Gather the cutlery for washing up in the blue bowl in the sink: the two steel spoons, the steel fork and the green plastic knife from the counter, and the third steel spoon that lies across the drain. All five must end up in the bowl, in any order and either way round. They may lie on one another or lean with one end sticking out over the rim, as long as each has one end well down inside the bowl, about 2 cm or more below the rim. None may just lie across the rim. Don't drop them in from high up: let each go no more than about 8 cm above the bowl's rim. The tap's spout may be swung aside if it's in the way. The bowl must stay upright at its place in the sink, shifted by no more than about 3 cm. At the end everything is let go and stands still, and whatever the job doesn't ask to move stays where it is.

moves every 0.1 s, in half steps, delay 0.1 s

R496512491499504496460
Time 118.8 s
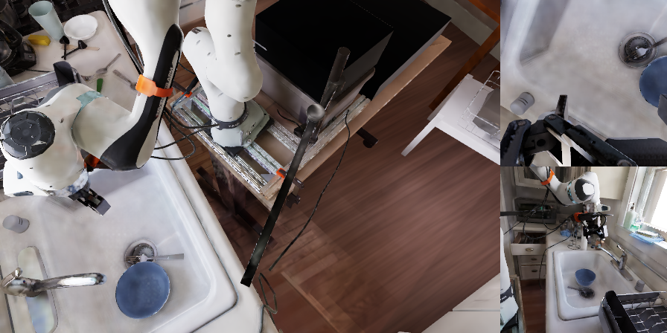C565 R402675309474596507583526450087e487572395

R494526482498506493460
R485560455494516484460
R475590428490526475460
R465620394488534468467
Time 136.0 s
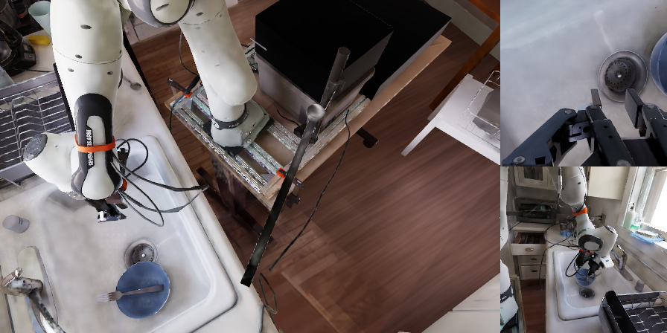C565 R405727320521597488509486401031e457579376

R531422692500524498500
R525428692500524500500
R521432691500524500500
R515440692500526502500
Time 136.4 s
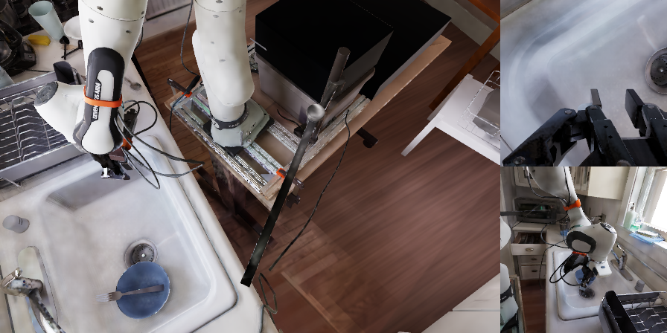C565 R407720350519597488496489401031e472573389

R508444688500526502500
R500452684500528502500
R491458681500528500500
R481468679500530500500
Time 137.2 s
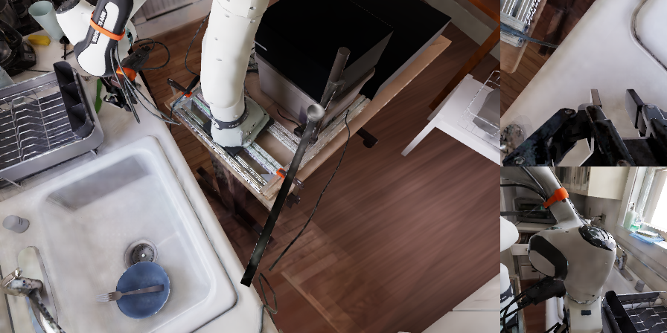C565 R402711407512599487463492407031e485572400

R421504678503534488500
R419518669505530487500
R418526659505528487500
R428536628503524486500
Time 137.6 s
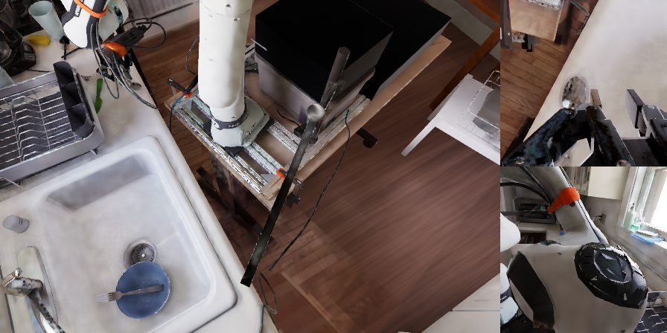C565 R393711433510599488447496416031e473573403

R437542601501520488500
R453540564496514491500
R465534539496510493500
R475518518495506497500
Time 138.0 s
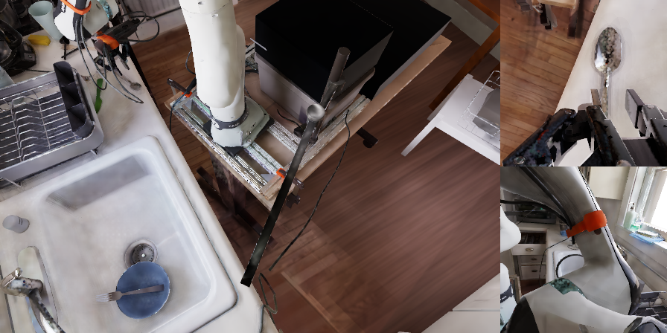C565 R387718448514599491438501421031e457577406

R481504510494502499500
R483494504494502500500
R485490502494502500500
R485488500493502502500
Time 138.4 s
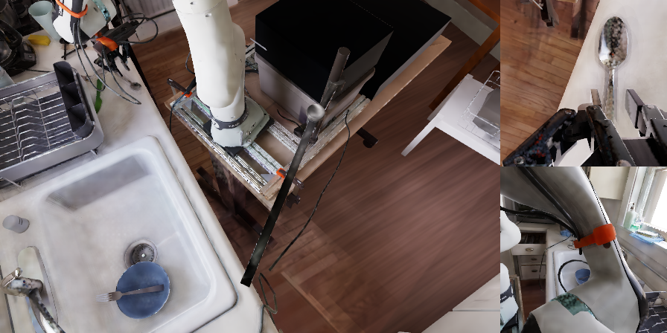C565 R385720449516598491438503422031e452579407

R487490501494502500500
R491492502
R494494500
hold
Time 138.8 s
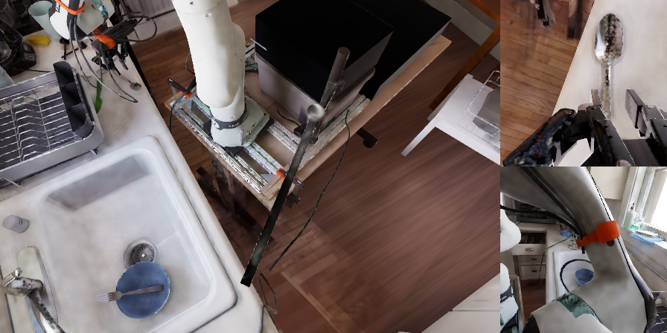C565 R384719450515598489437501423031e452579407

hold
hold
hold
hold
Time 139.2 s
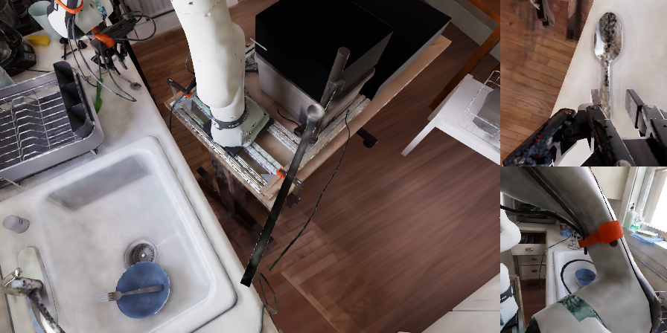C565 R384719450515598488437500423031e452580407

hold
hold
hold
hold
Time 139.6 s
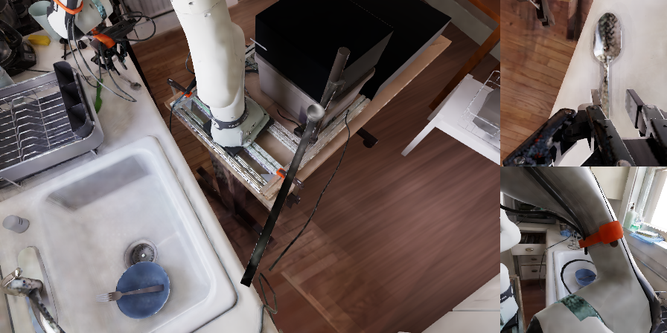C565 R384719449515598488437500422031e451580407

R507514496
R513526489500504502500
R516540487
R515550489
R510548494
R507544496
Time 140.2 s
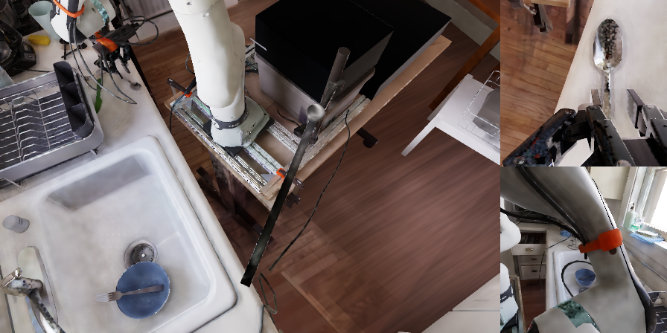C565 R386723448516598486435500424031e450581407

R503534497
R501526496
R499520496
R499516496
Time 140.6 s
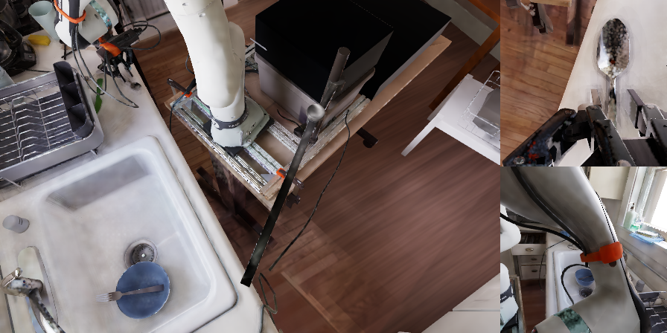C565 R386727448517598486435500424031e447582407

R500516494
R501516494
R501516494
R501516494
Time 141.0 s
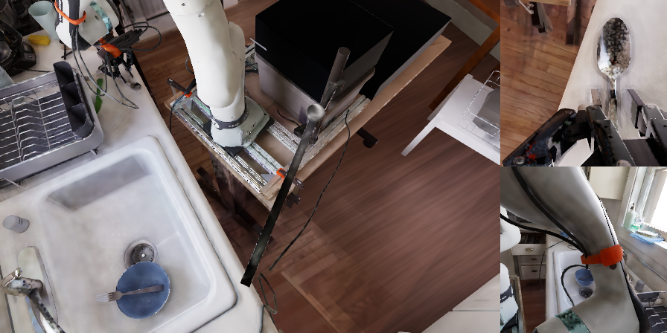C565 R386728448517598486435500424031e446582407

R499516496
R499516496
R499516496503498505470
R499514496503498505470
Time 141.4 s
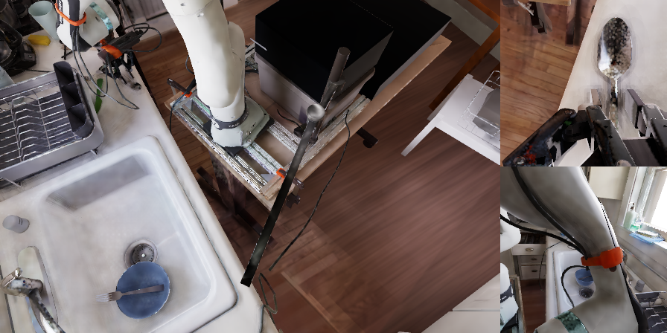C565 R387729448517598486435500424031e446583407

R499512496503498505474
R499510496503498505484
R499508496503498505489
R501508496503500505489
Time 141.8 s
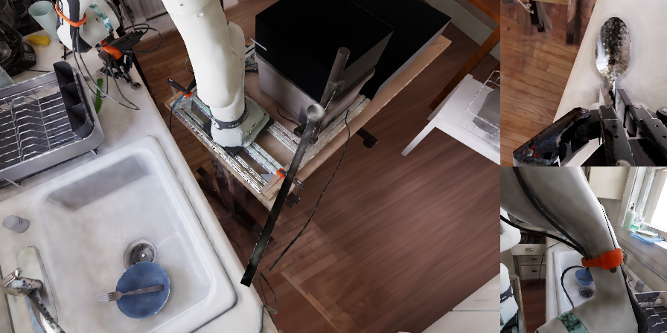C565 R386730448516598487436500424012e445583407

R501508496503500505489
R501508496
R501508496
R501508496
R501508496
R501508496
R502496492
R505484489501498502490
R520464462500492502490
R535444435498488501490
R562434388496480501490
R586430351494476500490
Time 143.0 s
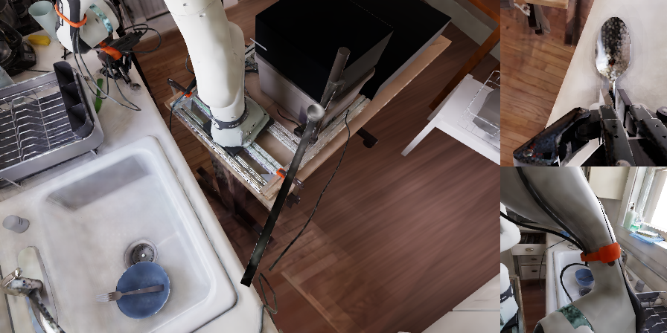C565 R387728444517598487439500421012e449581406

R599436323492474500490
R606444312494472500490
R601450309494472500490
R594456311496472501490
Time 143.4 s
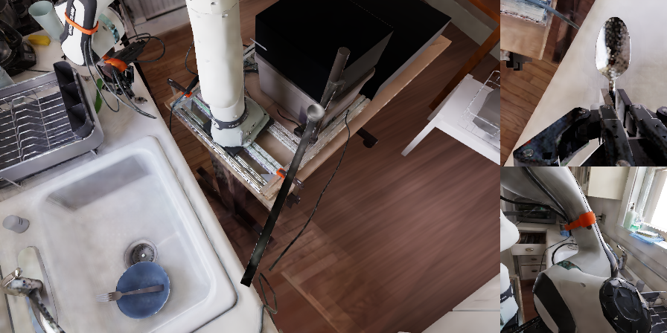C565 R397721419520597484451495413012e464575402

R581460312498472501490
R571464312497474503490
R557470310497476505490
R547474310496476507490
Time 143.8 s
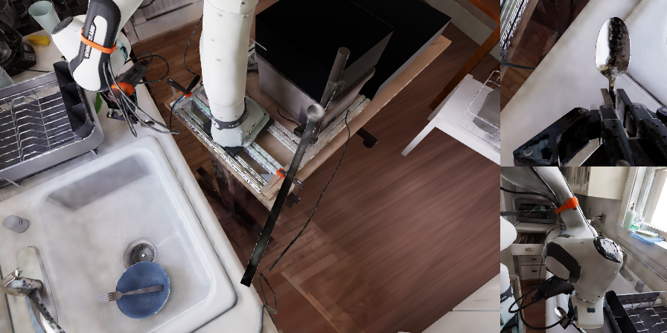C565 R407717390522596484466493406012e478572398

R536482311498476510490
R523490312497478514490
R510502315496480517490
R502512315495480519490
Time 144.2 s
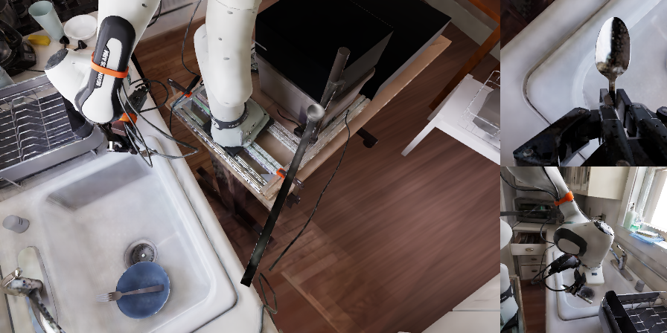C565 R412715360521596484481488403012e482572395

R491524316495480521490
R482534312495480521490
R476546310494482523490
R473556307494482525490
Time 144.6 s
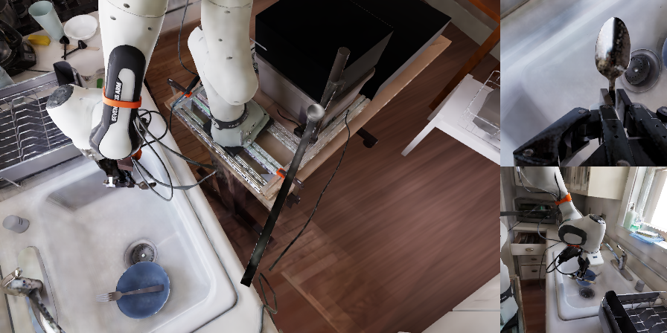C565 R413716332512598482496483402012e477573389

R474570305493480527490
R475578306491478527490
R481592309491478529490
R482602314492476531490
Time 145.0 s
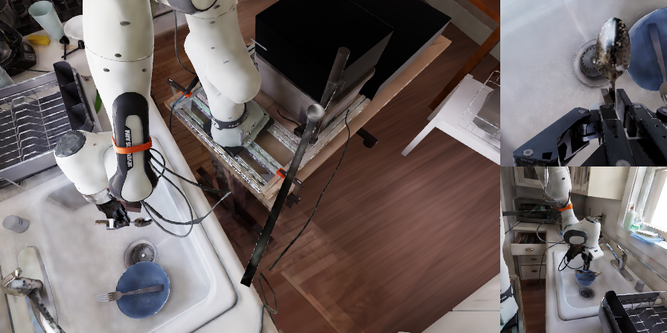C565 R411724304500598479511479403012e465578374

R487618325492478531490
R490630338492478531490
R490632369493482527490
R488628396494486523490
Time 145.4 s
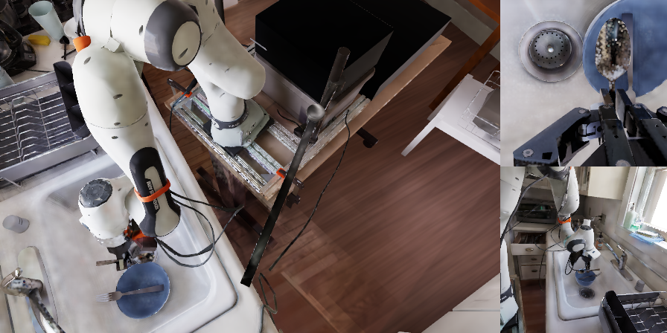C565 R411739280488596474526478406012e456590353

R486608426496492517490
R485588445497496514490
R486560459496498509490
R488542468496500507490
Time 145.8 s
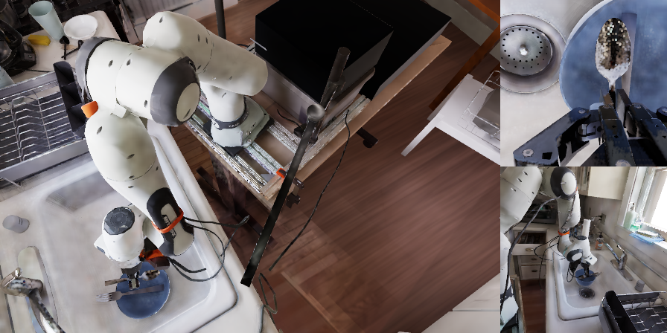C565 R412756271482595473533480408012e454605338

R490520475495500505490
R492508482495500503490
R494500484495500503519
R495496486495500503519
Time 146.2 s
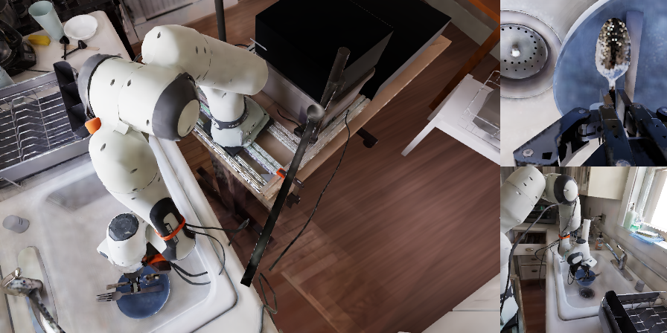C565 R411761269481594473534480408012e453610334

R497496489495500503518
R499496489496500501509
R500498494
hold
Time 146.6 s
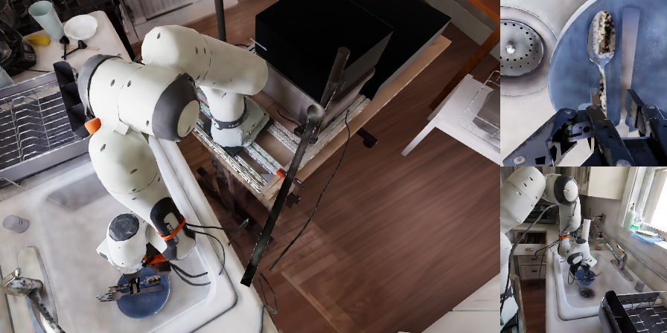C565 R410760268480594472534479408031e453610334

hold
hold
hold
hold
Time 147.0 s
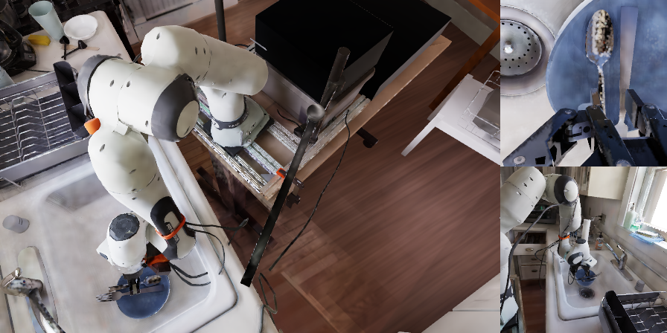C565 R410760268480594471534479408031e453610334

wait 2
R503500497
R504488501
R505478505
R506448526503500497500
R507420547505500495500
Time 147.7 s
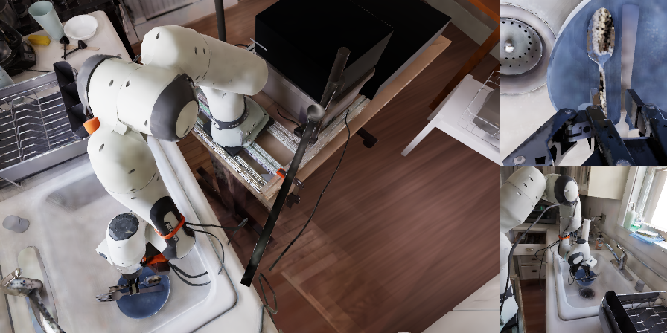C565 R410760268480594471534479408031e453609335

R511388594513500489500
R516370638519498482500
R518364678524494479500
R521366701524490477500
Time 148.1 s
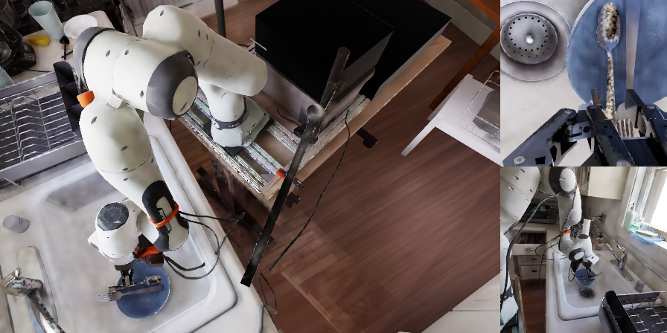C565 R408749276483595474531481407031e454600343

R527378716524488477500
R533390719522488479500
R537400718520486480500
R540406713518486480500
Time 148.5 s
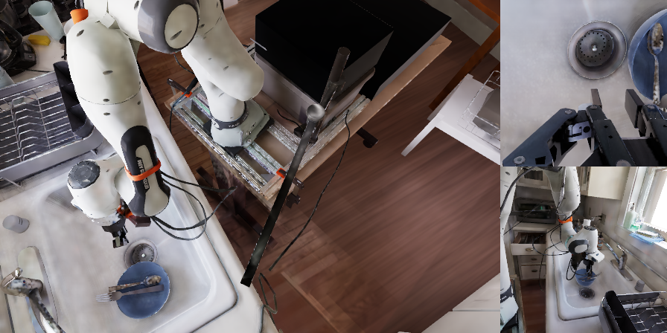C565 R406734303493599485532488406031e457583365

R539412708515486481500
R539414704511486480500
R533418702508486484500
R529422701508484485500
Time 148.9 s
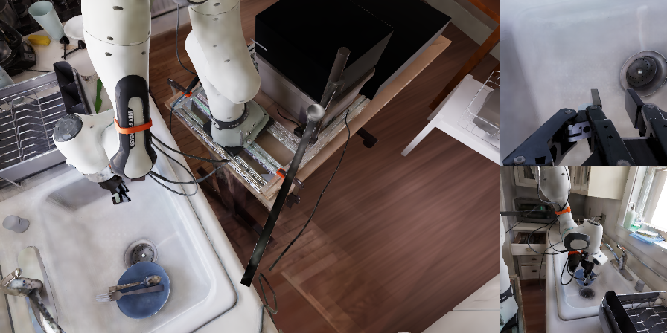C565 R406724333502600493536493407031e469575383

R521430699505482487500
R518436697505480487500
R506446694503476488500
R497454689501474488500
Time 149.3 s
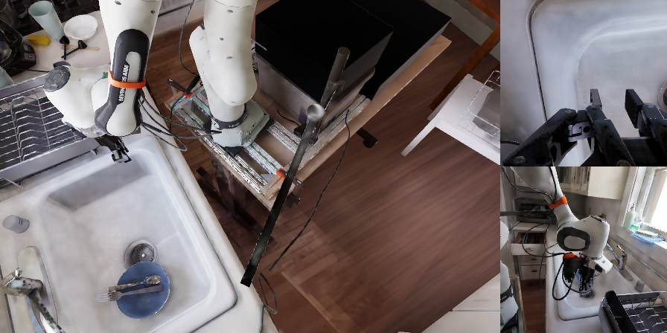C565 R404715363508600499542496409031e481572396

R484466682501472490500
R473474677501470490500
R456480670502466490500
R444486669502464490500
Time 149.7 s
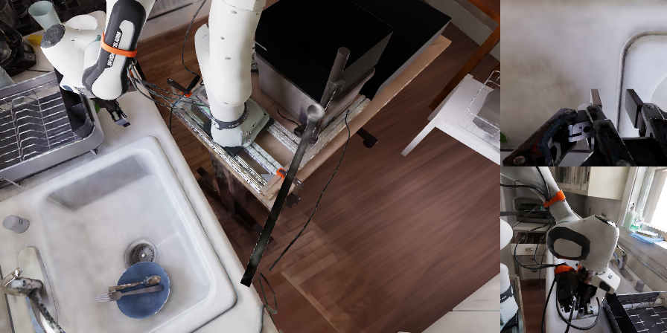C565 R399711392510599502552496415031e485573402

R432496668504462491500
R424506668505460489500
R417514669505458489500
R411518669507458489500
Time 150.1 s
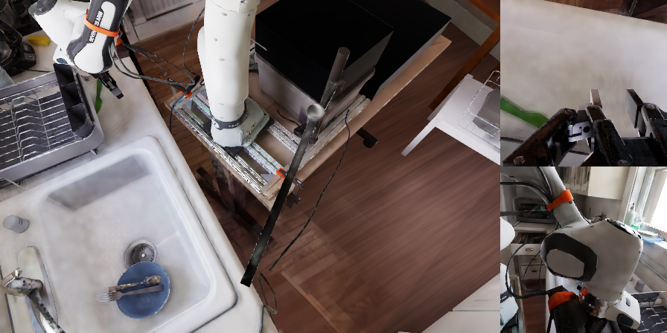C565 R389709418510599506565498424031e478573403

R405522670506458491500
R399526668508458494500
R403534655505460495500
R406538643505464497500
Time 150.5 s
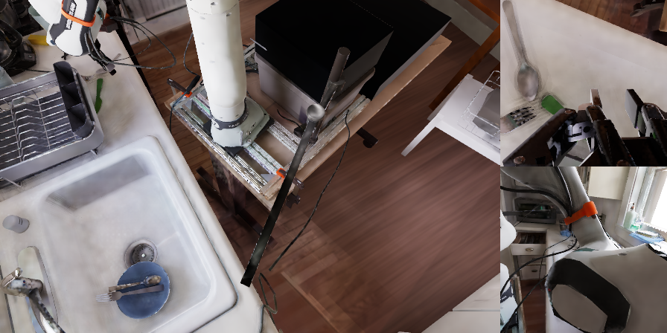C565 R377710445511599513579500438031e461576402

R420544618503470497500
R434548597500474498500
R451544562499482498500
R464538534496486499500
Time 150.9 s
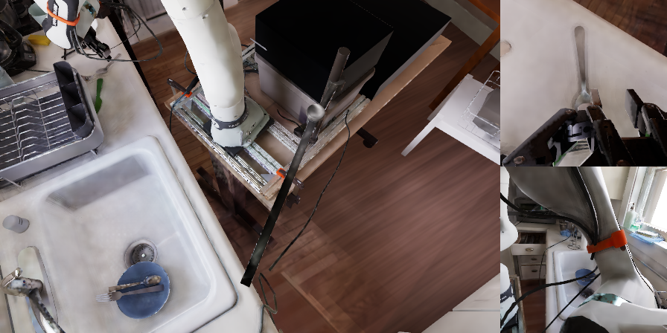C565 R368715464510598518586500450031e445582403

R475524510496492501500
R480512497495494503500
R484502490493496502500
R486498488493496504500
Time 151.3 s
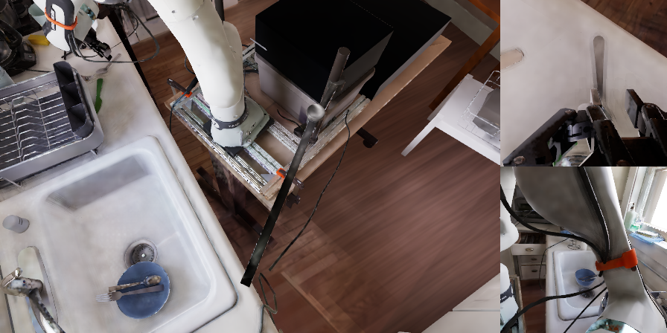C565 R365720468511597520588500453031e439586404

R488496489493498504500
R490498489493498502500
R492498490495498503500
R496498493
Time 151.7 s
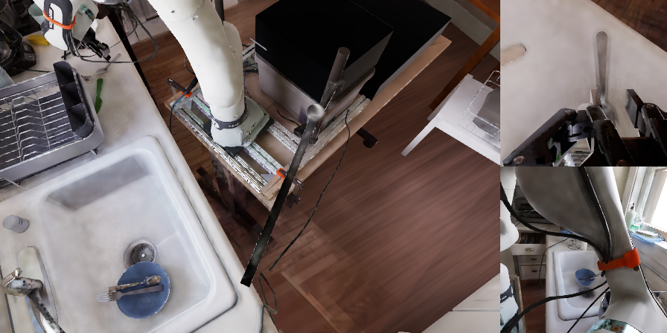C565 R364720468510598518588500453031e439586404

R499498496
hold
hold
hold
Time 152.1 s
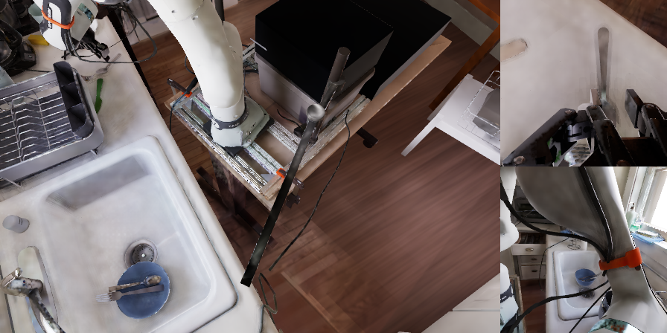C565 R364720467509598517589500454031e438586404

R498512501
R495524505500502500500
R496538507
R499548512
R498548514
R499542512
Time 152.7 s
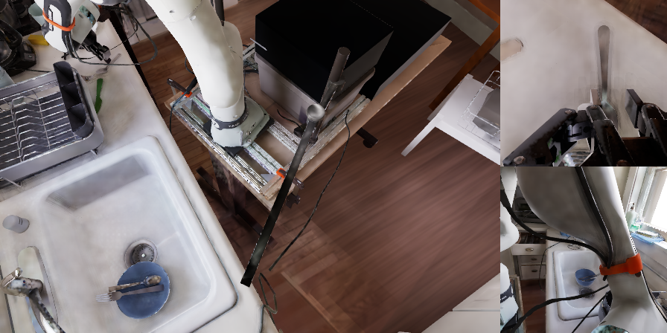C565 R364723467509598516588500453031e437588405

R497532512
R496524509
R494518507
R494516507
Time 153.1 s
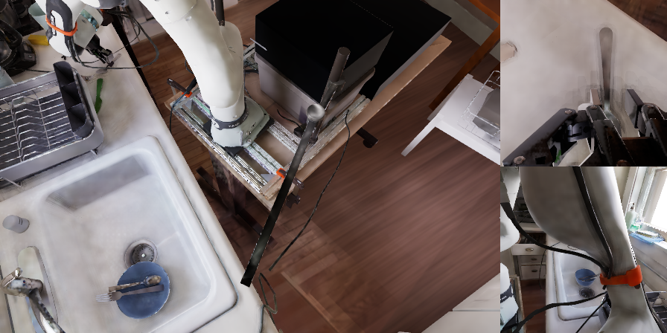C565 R364727468509598516588499453031e434590405

R496514507
R496514507
R496514507
R497516505
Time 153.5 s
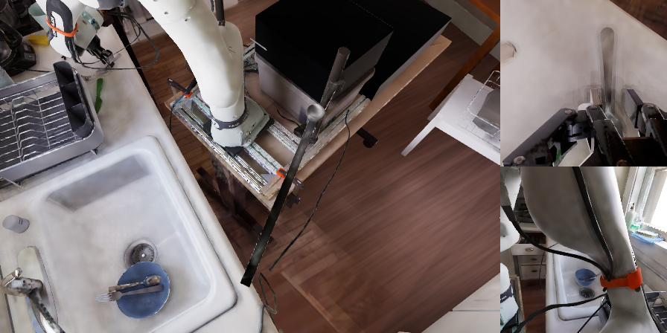C565 R364728468509598516588500453031e433590405

R497516505
R497516505
R497514505500500500470
R495512505500500500470
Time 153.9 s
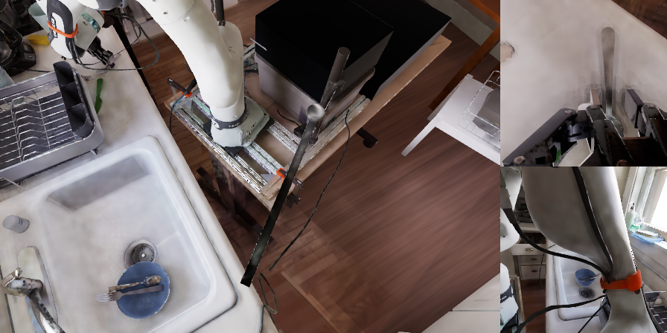C565 R364730468509598516588499453029e433591405

R495510505502500500474
R497508505502500500484
R497508505502500499489
R497508505502500499489
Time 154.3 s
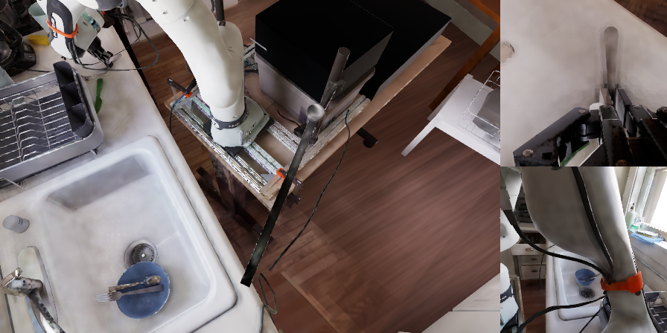C565 R364730468509598516588500453012e433591406

R497508503502500499489
R499508504
R501508502
R501508502
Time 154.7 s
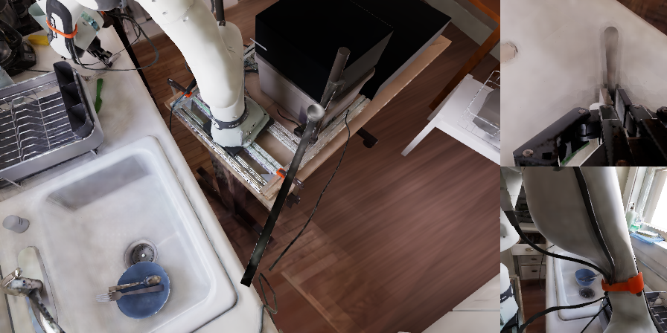C565 R363730469509598516588500453012e433591405

R502508500
R502508500
R506496500
R510484501
R528460487500504498490
R546434475501508496490
R584414437501514496490
R619400398500520494490
R643406355497524495490
R653416329495526497490
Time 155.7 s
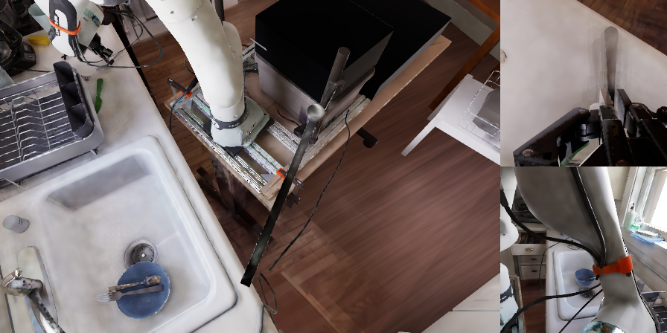C565 R370723464512597519585499448012e441585403

R652430312494524500490
R647442306494524500490
R636450301493522502490
R623456300495520503490
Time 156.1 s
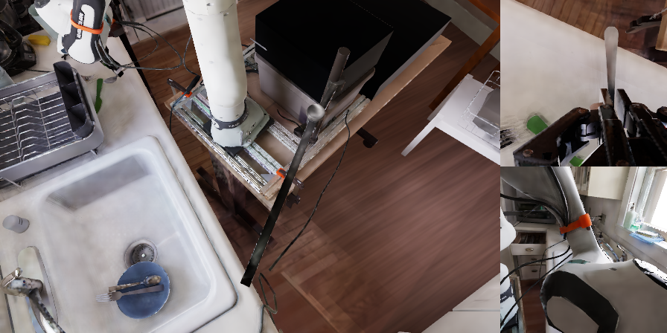C565 R386715440516597516579498438012e463576402

R611462301497518505490
R602466303497518505490
R593472307499516506490
R587476307499518506490
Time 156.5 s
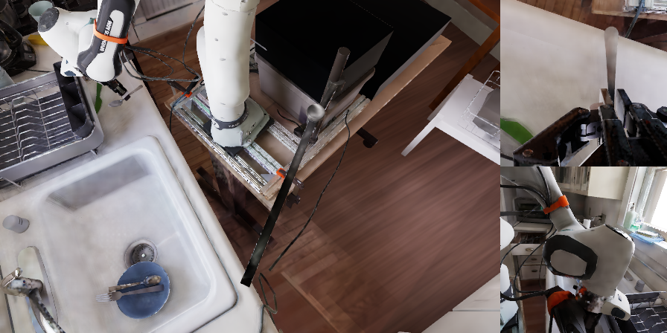C565 R398711411515598513573498432012e480573403

R578482307497518503490
R572488308497516503490
R563496312499516504490
R556502314499514504490
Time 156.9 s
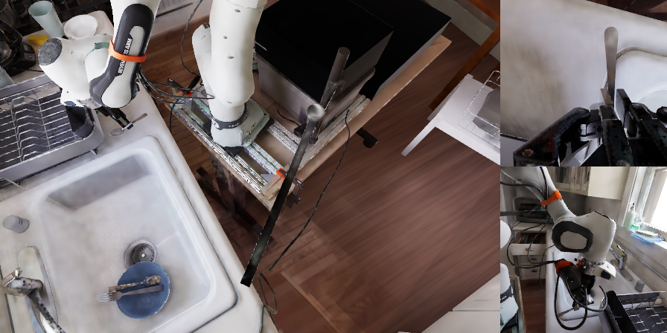C565 R405710381513599510568499427012e487573402

R543510315499514506490
R531520316498514508490
R516530316498514508490
R510538315499514506490
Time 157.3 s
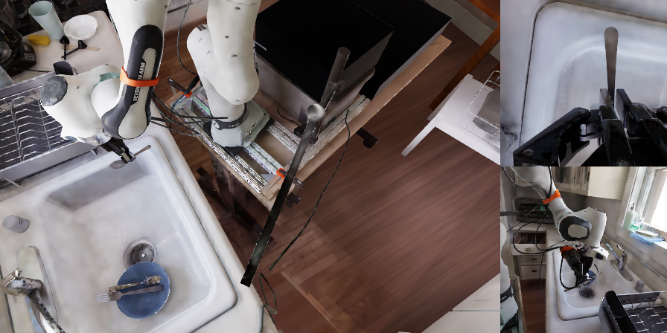C565 R411711352509599508565500424012e484572397

R505548313499512506490
R501556312499512506490
R501564312496512507490
R501570312496514507490
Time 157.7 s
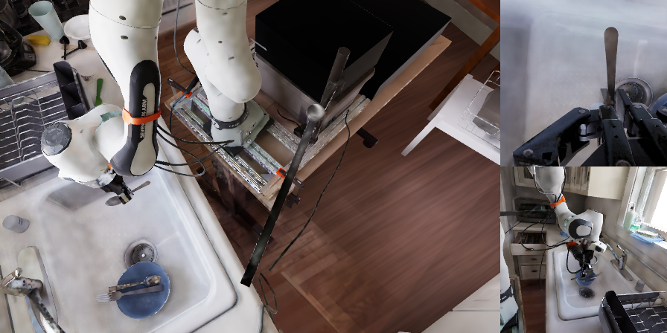C565 R412716324504600504561501421012e473574384

R502578317496512509490
R499582320497512512490
R500592324497512514490
R501598329496512515490
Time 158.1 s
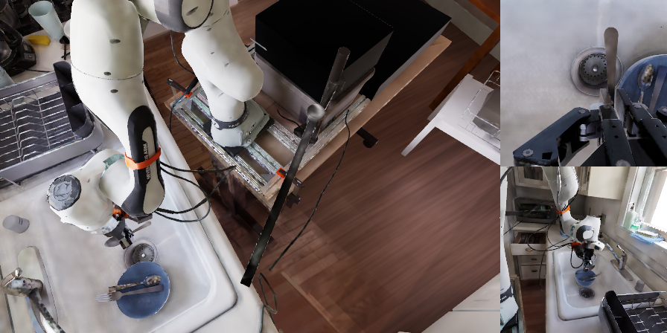C565 R413727296499600500557500418012e461581367

R500608339497510518490
R497614351497510518490
R494610377498508516490
R491604397498506516490
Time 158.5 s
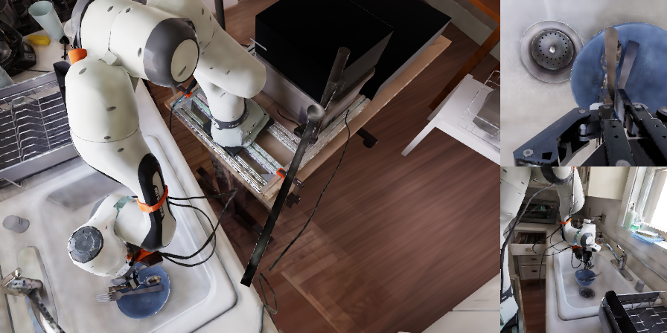C565 R416742273494600496553500415012e454594348

R486586426500504515490
R485570447501504513490
R484548465501502511490
R484532475502502509490
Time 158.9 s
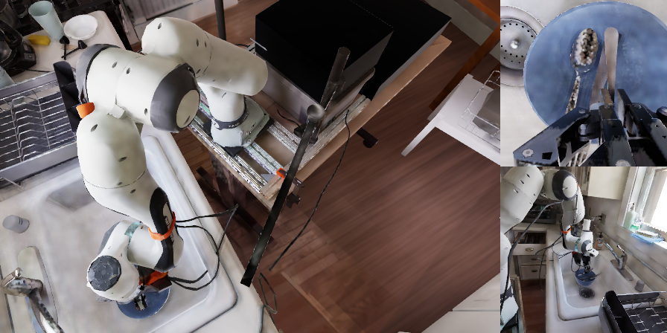C565 R417757262490599495551501414012e453607336

R485512486502502509490
R485500492502500509490
R488492497502500509519
R492488500502500507519
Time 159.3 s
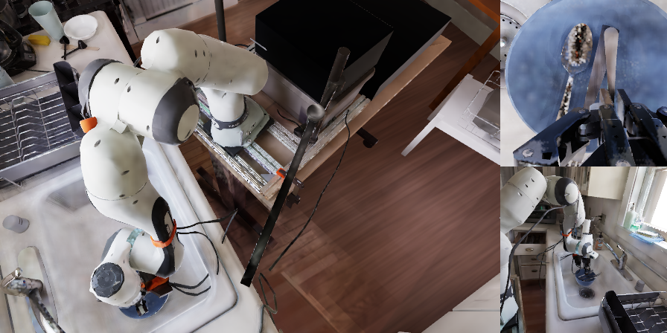C565 R416761259490599495551501414012e453612333

R492488500502500507518
R493488502502500507509
R495490503502500507500
R499490504
